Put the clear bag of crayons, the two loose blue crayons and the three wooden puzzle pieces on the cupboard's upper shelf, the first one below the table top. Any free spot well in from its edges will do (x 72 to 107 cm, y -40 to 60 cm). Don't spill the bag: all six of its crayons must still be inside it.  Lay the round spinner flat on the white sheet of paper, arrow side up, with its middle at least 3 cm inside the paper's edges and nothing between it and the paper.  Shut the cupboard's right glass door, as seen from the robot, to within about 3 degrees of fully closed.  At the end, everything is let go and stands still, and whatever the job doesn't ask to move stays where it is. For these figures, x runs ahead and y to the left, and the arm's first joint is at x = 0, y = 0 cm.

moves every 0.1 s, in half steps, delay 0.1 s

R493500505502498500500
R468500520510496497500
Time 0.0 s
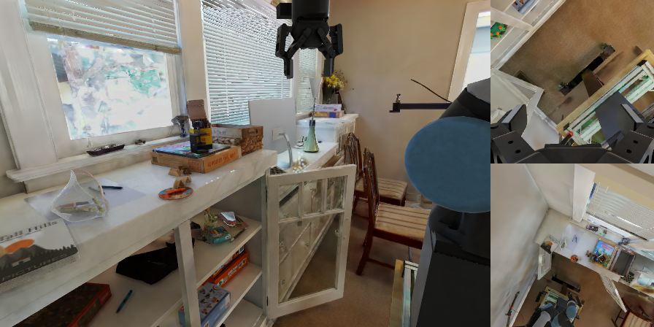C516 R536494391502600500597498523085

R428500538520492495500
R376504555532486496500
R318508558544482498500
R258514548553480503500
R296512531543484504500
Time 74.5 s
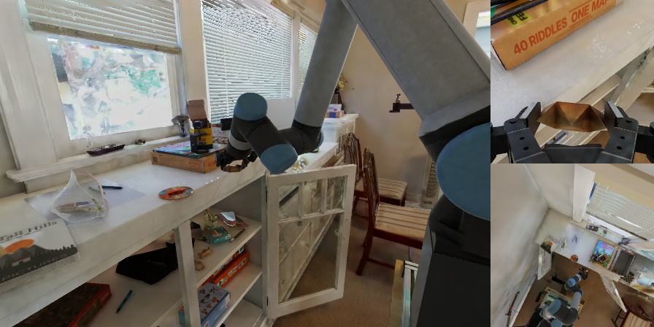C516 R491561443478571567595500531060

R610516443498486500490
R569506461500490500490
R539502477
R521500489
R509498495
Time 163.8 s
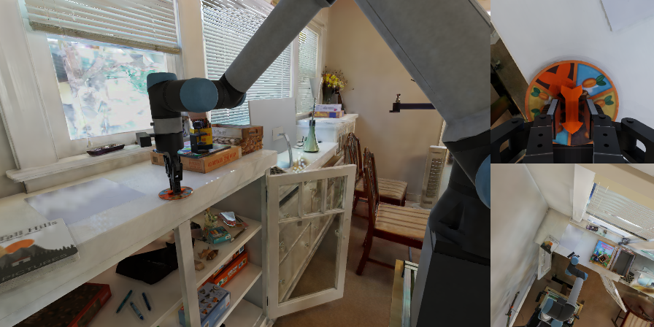C516 R447564412500600500451500587022

R500498500500500500482
R498488498500500500482
R496476499500500500482
R488468498
R479458497
R475458497
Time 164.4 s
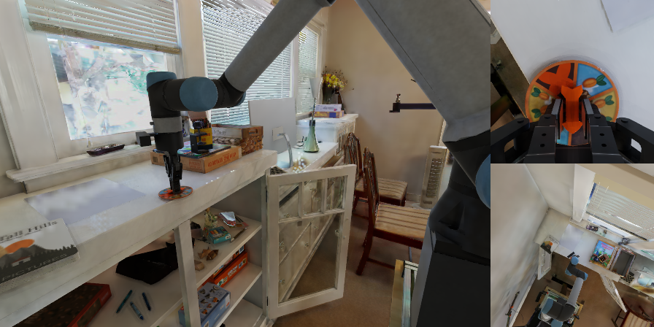C516 R447563411500600500451501587019

R471456498
R469454498
R471456498
R478464499
R484472500
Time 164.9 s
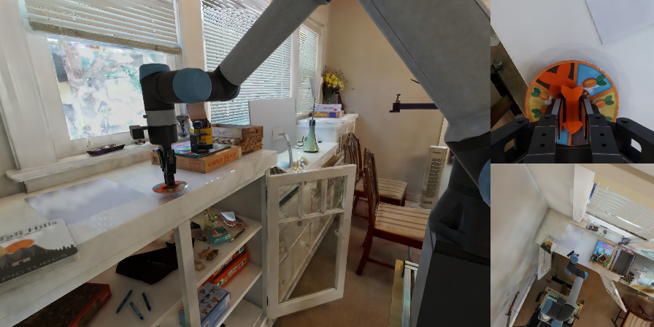C516 R443559411501600500451501587019

R488478500
R492482501
R494486501
R496490501
R498494500
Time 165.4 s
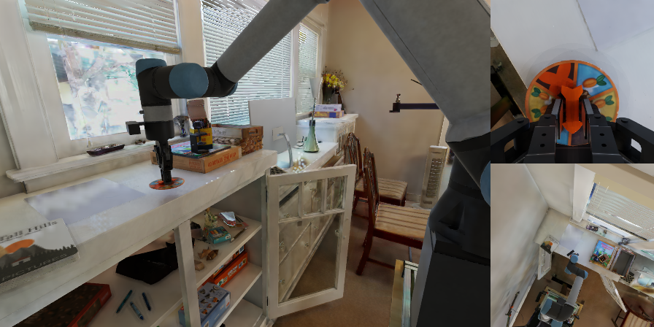C516 R442556411500600500451500587019

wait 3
R502504500
R502504500
R502504500
R502504500
hold
R490504499
R477504497
R465504496
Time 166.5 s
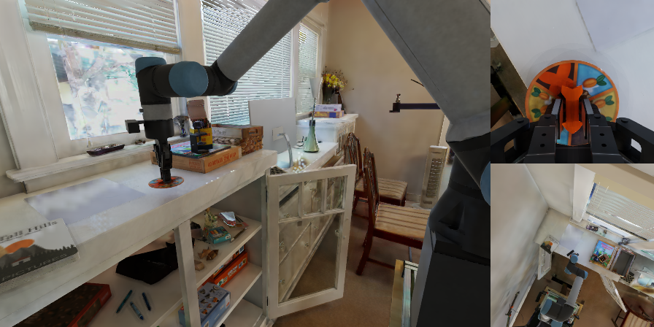C516 R441555411500600500451500587019

R457506494
R453508494
R461508493
R461508493
R459510493
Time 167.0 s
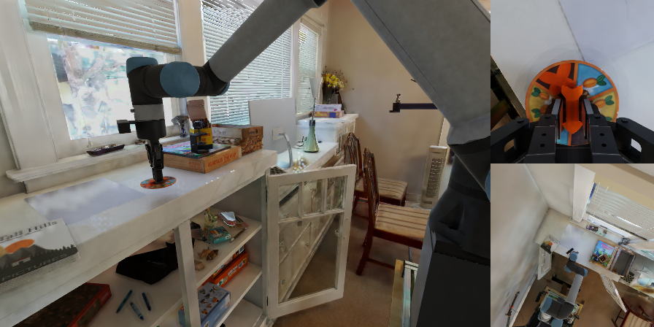C516 R435555410499600500451499587019

R457510494
R453510494
R451510492
R461510493
R459510493
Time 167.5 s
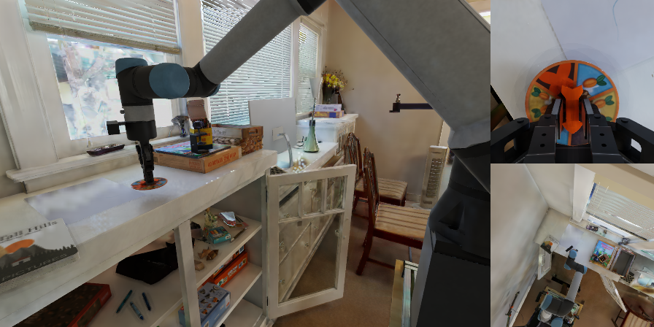C516 R429556410499600500451499587019

R459510493
R457510494
R453512492
R453512492
R461510493
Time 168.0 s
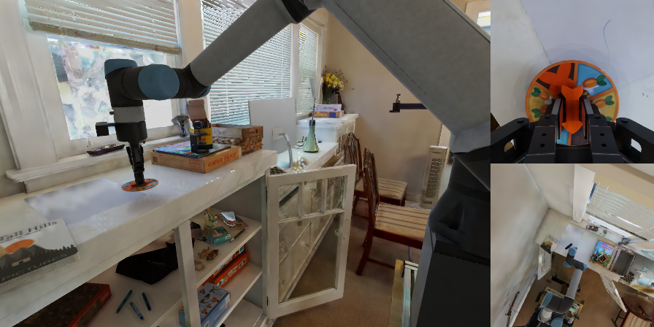C516 R423556409499600500451499587019

R461510493
R459510493
R457512494
R453512492
R451512492
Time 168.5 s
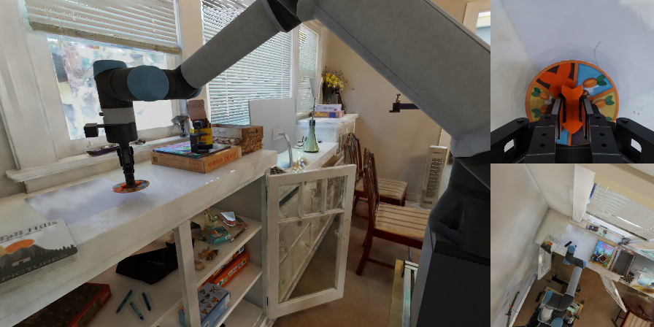C516 R416557408499600500451499587019

R461510493
R461514493
R461518493
R459522493
R457526494
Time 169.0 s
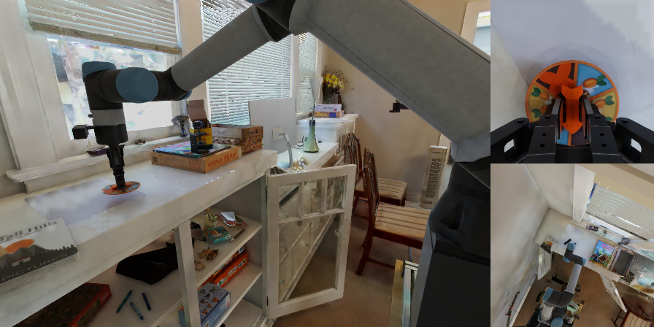C516 R410558407499600500451499587019

R467522494
R477530495
R487534496
R494536497
R497530496
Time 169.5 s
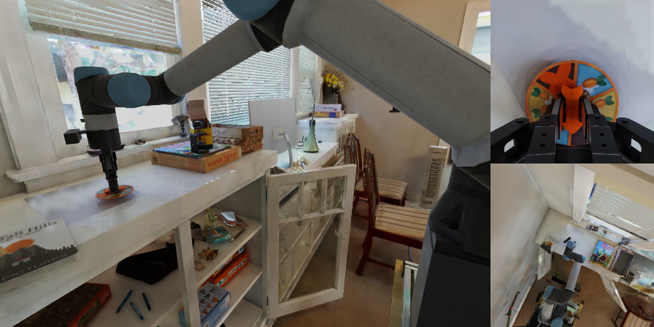C516 R406561407500600500451500587019

R498522498
R500516498498500498514
R500512498498500498514
R500510498498500498514
R500508498500500498514
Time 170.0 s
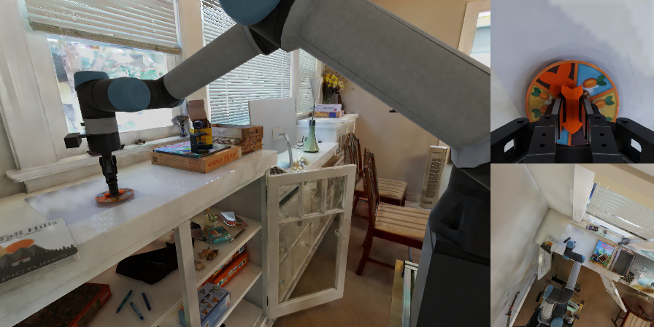C516 R405563407500600500451500587019

R500494498500500498513
R500480500
R500478500
R500468500
R500460500
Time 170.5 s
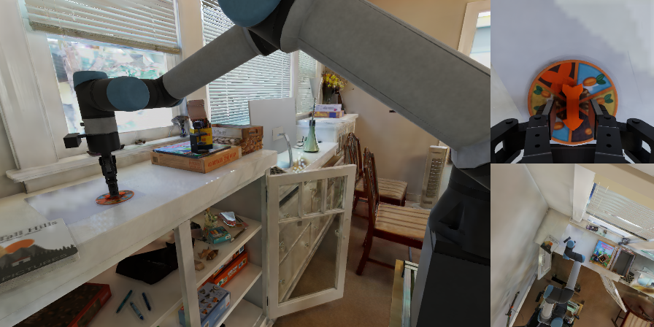C516 R405562406501600499451501587032

R498460500
R498452500
R498446500
R498452500
R498458500
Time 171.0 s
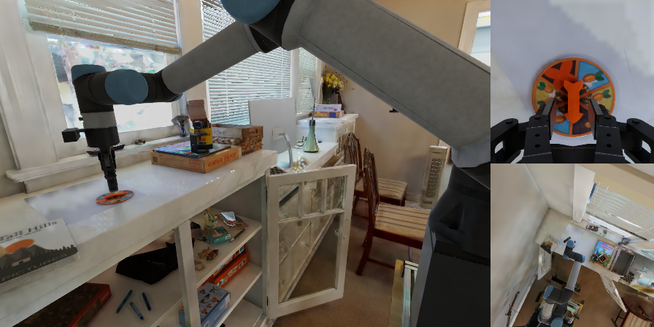C516 R405558406501600499451501587032

R498468500
R498476500
R498480500
R498482500
R498484500
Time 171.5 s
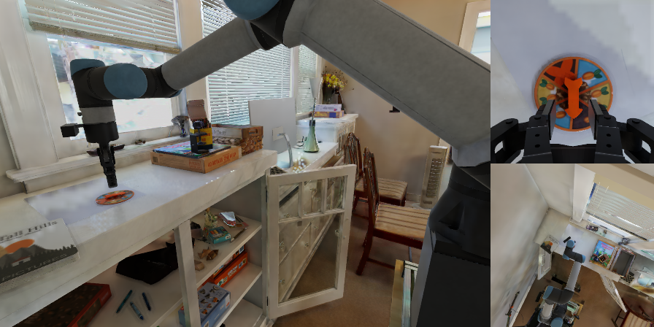C516 R405556406501600499451501587032

R498488500
R498492500
hold
hold
hold
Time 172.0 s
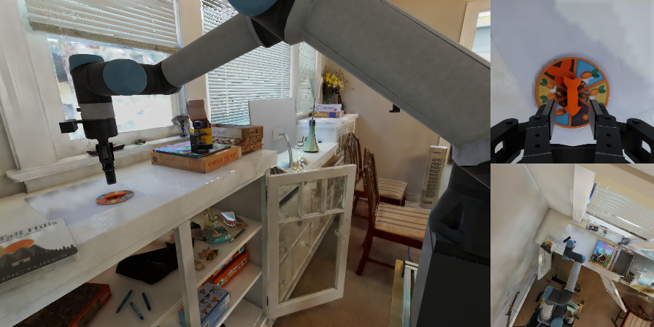C516 R405553406500600500451500587032

R502504500
R502504500
R502504500
R502504500
R500504500
hold
R510492517500502500500
R542466557498510502500
R592424619497520504500
R659376683497532506500
R644388663497528506500
R703358695497536508500
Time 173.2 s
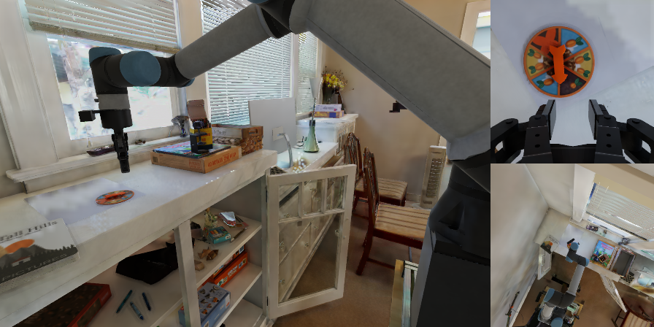C516 R414546418499600499457501590032

R660392646497528506500
R728366670497538508500
R680396628497530506500
R755370646497540508500
R702400607497532506500
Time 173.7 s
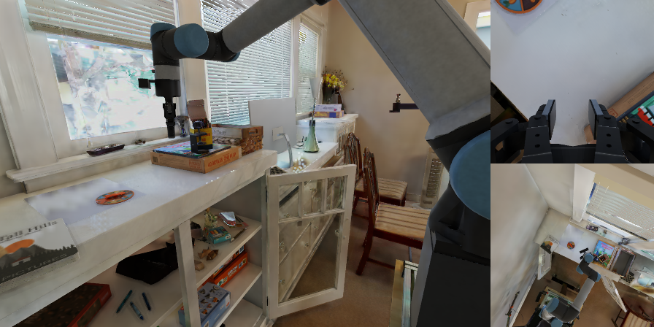C516 R443528443495600498473501596032

R773380611497542508500
R714408579499534508500
R778394573499542510500
R714422549499534508500
R765414536499542510500
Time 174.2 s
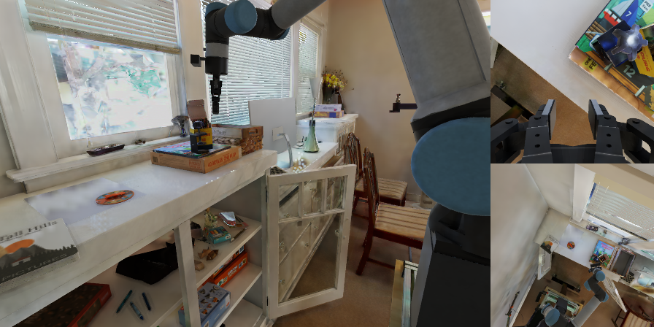C516 R478512458491600498492501600032

R702438520501532506500
R741434505501538508500
R754440485501542510500
R703454481501534508500
R700462468501536508500
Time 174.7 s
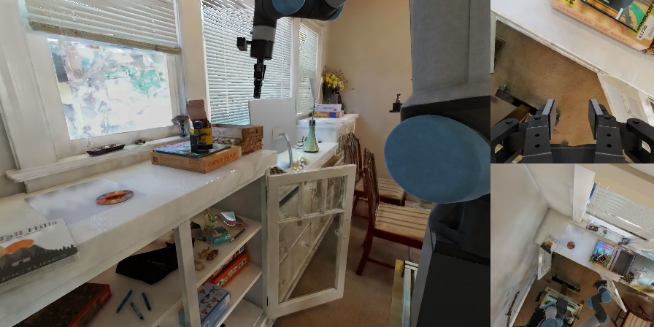C516 R514501462486599501512501599032

R670472462501532506500
R636480464501526506500
R593488474501518504500
R556494483500510502500
R529498490
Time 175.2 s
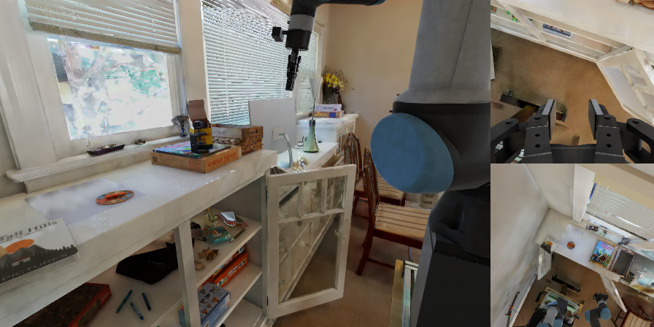C516 R538497457484599504527500596032

R515498494
R508500497
R504500497
hold
hold
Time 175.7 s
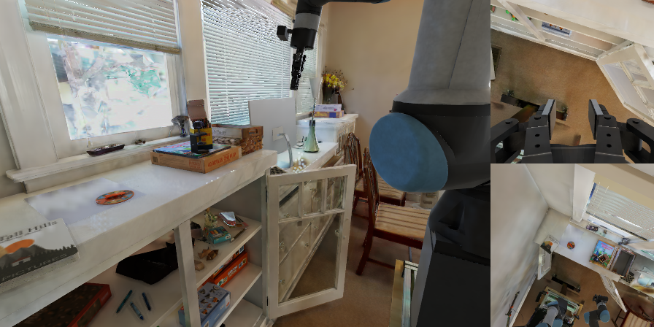C516 R540496456483599504528500596032

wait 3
R499502510500502500500
R502512534500510500500
R506528574498518498500
R510550622498530498500
R514578668496542497500
R521608709496554497500
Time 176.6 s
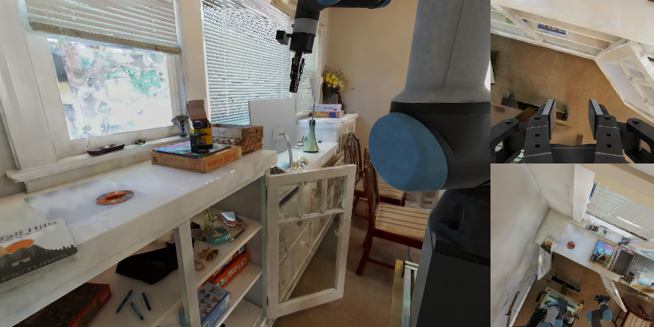C516 R541499463484599504534501594032

R530644742495564495500
R525622694496552497500
R535652707495556495500
R542684714495562495500
R536654671497550494500
